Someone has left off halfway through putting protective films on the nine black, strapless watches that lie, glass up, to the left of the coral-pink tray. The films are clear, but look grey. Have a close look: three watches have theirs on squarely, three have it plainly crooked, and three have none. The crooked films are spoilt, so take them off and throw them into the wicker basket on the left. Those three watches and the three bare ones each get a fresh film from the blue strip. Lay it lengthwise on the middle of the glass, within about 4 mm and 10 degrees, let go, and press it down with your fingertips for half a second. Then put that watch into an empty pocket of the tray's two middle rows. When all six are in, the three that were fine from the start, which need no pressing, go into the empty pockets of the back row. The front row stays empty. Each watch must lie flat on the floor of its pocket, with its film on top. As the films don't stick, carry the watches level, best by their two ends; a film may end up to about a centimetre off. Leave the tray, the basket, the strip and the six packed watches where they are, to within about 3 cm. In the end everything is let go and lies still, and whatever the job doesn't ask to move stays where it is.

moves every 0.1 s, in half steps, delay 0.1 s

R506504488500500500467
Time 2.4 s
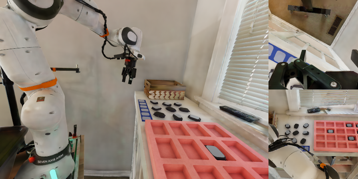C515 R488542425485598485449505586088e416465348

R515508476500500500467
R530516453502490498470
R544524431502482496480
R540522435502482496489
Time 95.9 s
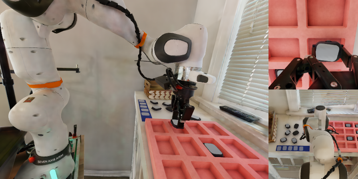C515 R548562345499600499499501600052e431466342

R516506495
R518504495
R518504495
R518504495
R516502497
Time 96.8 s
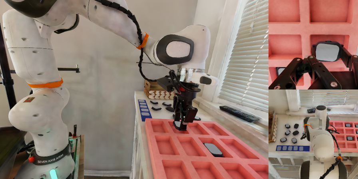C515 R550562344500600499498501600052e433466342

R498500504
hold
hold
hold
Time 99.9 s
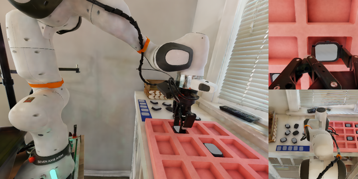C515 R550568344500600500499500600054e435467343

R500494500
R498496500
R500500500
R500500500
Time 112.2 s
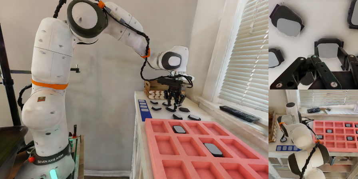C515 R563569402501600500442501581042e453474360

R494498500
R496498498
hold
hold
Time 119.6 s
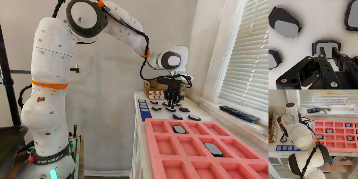C515 R562568403500600500442500581029e452474360

R500498498498498500538
R500502498498498500530
R500508498498498500521
R500512498498498500512
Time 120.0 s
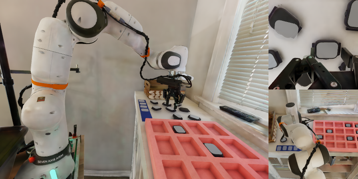C515 R562568403500600500442500581064e452474360

R500518498
R500518498
R500516498
R498510498
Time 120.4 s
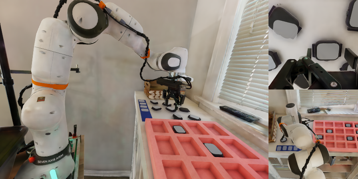C515 R562571403500600500442500581067e453474360

R498506498
R498504498
R498502498
R498502498
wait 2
R500500496
R500500496
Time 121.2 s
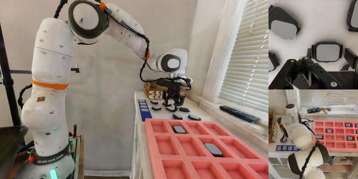C515 R562572403500600499441500581067e453474360

hold
hold
hold
R500498498502500500488
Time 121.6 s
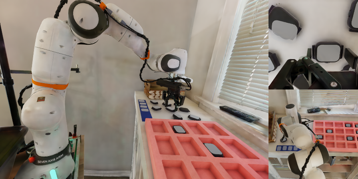C515 R562572402500600499441501581067e453474360

R500500498502498500488
R498504500502498502491
R498508500
R498508498
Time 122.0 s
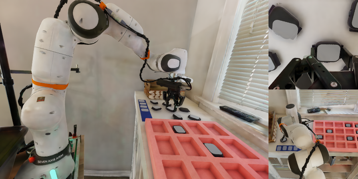C515 R562572402500600499441501581055e453474360

R498508500
R498508500500500502460
R498508500500500502460
R498510498500500502460
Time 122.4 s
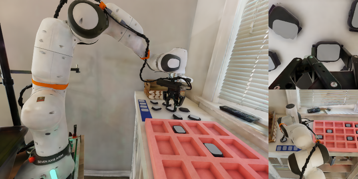C515 R562571402500600499441501581052e453474360

R498512500500500502460
R498512500500500502460
R498512500500500502460
R498512500
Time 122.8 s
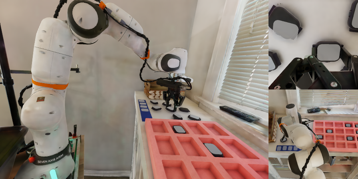C515 R562571402500600499441501581052e453474360

R498512500
R498512500
R498512500
R498512500
R498512500
R498512500
R498512500
R498512500
R498512500
R498512500
R498512500
R498500500
R498490500
R498480500
R498470500
R498470500
R498470500
R498470500
R500470500
R500472500
R500480500
R498490500
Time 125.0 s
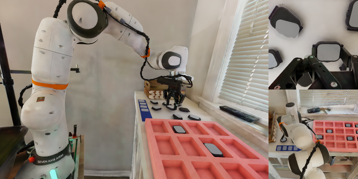C515 R562568402500600499441500581052e452474360

hold
R498504500
R500506500
R500506500
R500506500
R500506500
R500506500
R500504500
R500504502
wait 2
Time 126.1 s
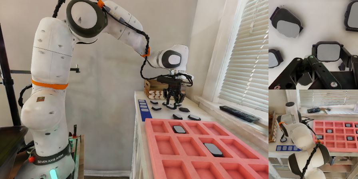C515 R562568402499600499441500581052e452474359

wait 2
R502484502
R502468502
R505444484502506498490
R505422466500512500490
R504430436500518500490
R505444414500524500490
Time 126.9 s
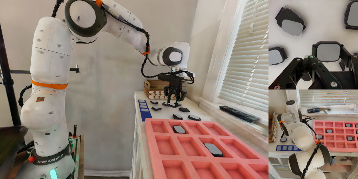C515 R563561399500600500443500582052e451473358

R505464408500524502490
R503480406500524502490
R499490406500526502490
R495494412500524502490
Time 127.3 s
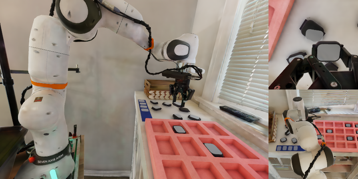C515 R566557384500600500451500587052e450472354

R493494412500524502490
R493492412500526502490
R495490416500526500490
R495490412500526500490
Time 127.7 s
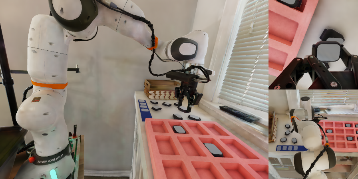C515 R567558372500600499460500591052e450472352

R495490410502526500490
R495492414502524500490
R494494422502524500490
R494496434502524500490
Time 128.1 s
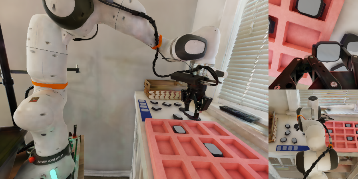C515 R569557356500600499470501596052e450471349

R496498448502522500490
R495498466502518500490
R495502476502520500490
R497506482502522498490
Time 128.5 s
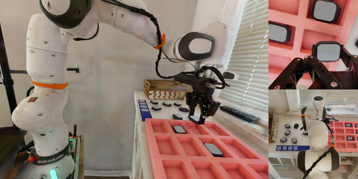C515 R569558348499600499478501598052e450471348

R499508484502522498490
R501508484502520498490
R502510486502522498490
R504512490502524498490
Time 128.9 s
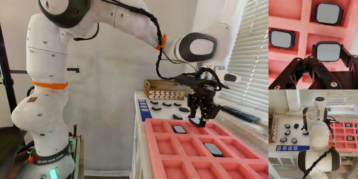C515 R568559346498600499485501599052e450471347

R506514494502524496490
R506514498502522496490
R506512500502520496490
R506508500502516498490
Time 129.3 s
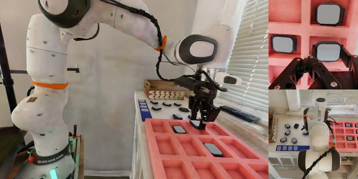C515 R568561344498600499494501600052e450471347

R506504500502512498490
R506502500502508496490
R506500502502508496490
R506500502502508496490
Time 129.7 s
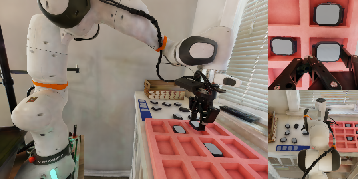C515 R568562344499600499497501600052e450471347

hold
hold
hold
hold
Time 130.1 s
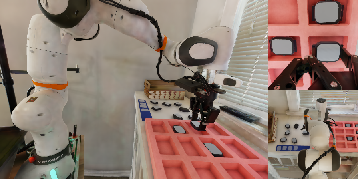C515 R569562344500600500500500600052e450471347

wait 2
R500502502
R502506502
R502512502
R502516502
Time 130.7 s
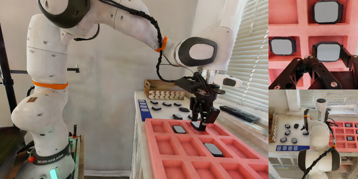C515 R569562344500600500500500600052e450471347

R502514502
R502516500
R502518500
R502516500
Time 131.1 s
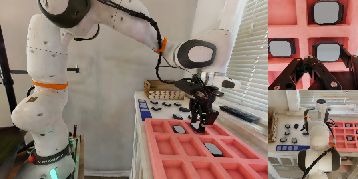C515 R569564345500600500500500600052e450471347

R502516500
R502516500
R502514500
R504514500
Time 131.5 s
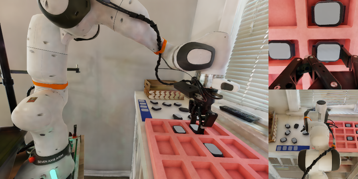C515 R568566345500600500500500600052e450471347

R504510500
R504506500
R504504502500498502514
R506504502
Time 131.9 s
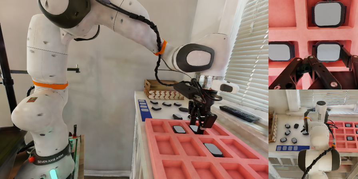C515 R568567345500600500500500600052e450471347

R506504500
R506504500498498502496
R504502498498498502493
R504502498498498502493
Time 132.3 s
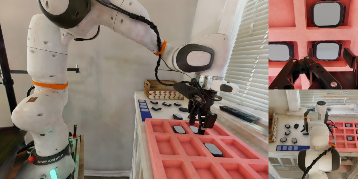C515 R568567345500600501500499600055e451472347

R504502498
R506500498
R504496498
R502496498
